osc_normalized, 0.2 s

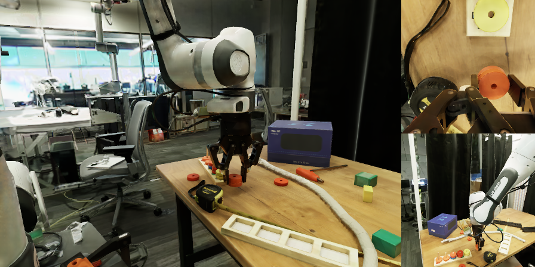R 474 63 40, -3 1 -100, 90 -44 -3, 36. Camera 53 -316 276, 63 75 -21, 76 -65 -3

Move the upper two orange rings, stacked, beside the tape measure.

[0.000, -0.001, -0.037, -0.003, 0.005, -0.001, 1.00]
